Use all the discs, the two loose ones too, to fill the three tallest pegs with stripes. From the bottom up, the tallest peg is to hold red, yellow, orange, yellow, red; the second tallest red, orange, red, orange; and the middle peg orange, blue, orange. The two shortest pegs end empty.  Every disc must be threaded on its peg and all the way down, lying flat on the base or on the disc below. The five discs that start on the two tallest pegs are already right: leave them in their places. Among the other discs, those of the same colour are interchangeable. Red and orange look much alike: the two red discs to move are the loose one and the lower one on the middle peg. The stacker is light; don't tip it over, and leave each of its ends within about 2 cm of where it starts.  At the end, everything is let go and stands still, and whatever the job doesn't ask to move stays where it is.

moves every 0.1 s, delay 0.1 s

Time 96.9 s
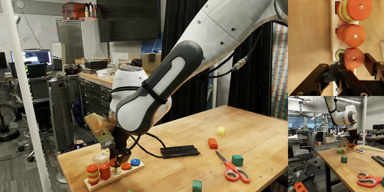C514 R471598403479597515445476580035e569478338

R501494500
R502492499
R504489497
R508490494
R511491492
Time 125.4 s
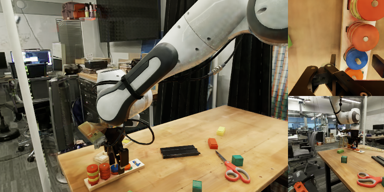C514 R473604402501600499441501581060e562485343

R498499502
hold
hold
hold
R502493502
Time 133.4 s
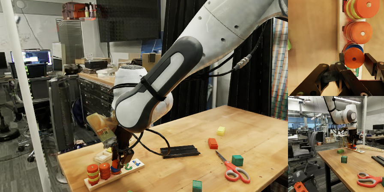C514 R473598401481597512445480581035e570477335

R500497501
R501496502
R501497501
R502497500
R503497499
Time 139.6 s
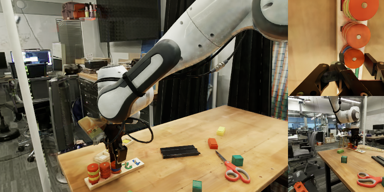C514 R472601404499600503443498582035e562484341

R501500493497498499490
R501500493497498500490
R501500493497498500490
R501500493497498500490
R501500493497498500490
R501500494497498500490
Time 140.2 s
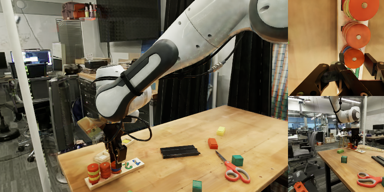C514 R472601404501600502443499582035e562484342

R500500494497498500490
R500500495
R500500496
R499500497
R499500498
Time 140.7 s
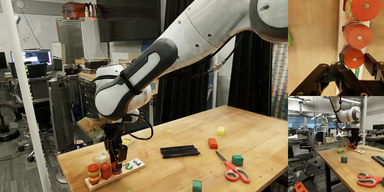C514 R472601402501600500441501581035e562484342

hold
hold
R500500499500500501525
R500500499500500501525
R500500499500500501525
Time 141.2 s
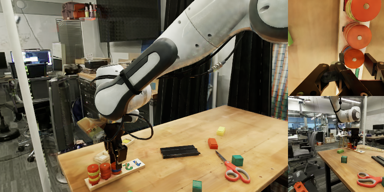C514 R472601402501600499441501581042e562484342

R501499501501500500518
R501497504501500501510
R501496504
R501496504
R500496503
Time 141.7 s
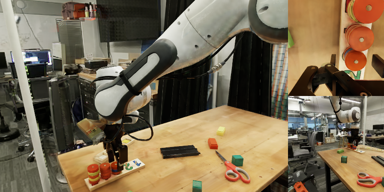C514 R472602402501600498441502581060e561484342

R499496501
R499497500
R500497500
hold
hold
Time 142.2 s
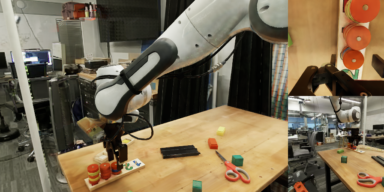C514 R472601402500600499441501581060e562484342

R502491499501500499510
R502481499501500499510
R502465499501500499508
R503452498
R503451498
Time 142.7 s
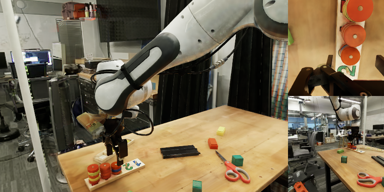C514 R472594403499600500441499581070e564482340

R502454498
R501471498
R499486498
R498497499
R498501499498501498500
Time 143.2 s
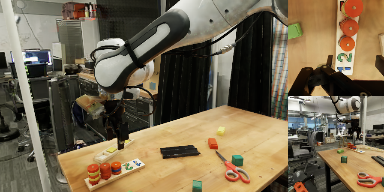C514 R473582402499600502441498581070e568478337

R497501499
R497501499
R496501500
R495501501
R495502501
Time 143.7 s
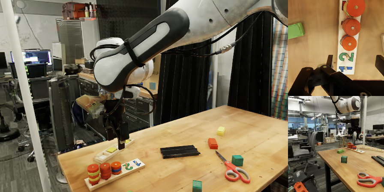C514 R473581402500600500441500581070e567478337

R496503502
R498502501
hold
hold
R502499501
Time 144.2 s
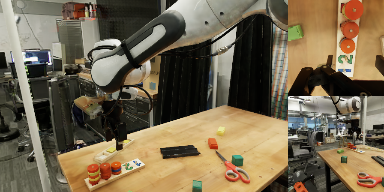C514 R472582402500600500441501581070e566479338

R502499500
hold
hold
hold
hold
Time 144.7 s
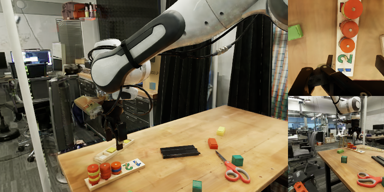C514 R472582402500600500441500581070e566479337

hold
hold
hold
hold
hold
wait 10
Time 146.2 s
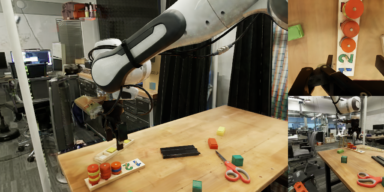C514 R472582402501600500442501581070e567479337

hold
hold
hold
hold
hold
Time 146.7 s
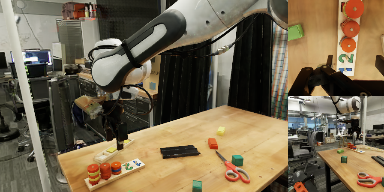C514 R472582402501600500442501581070e567479337

done
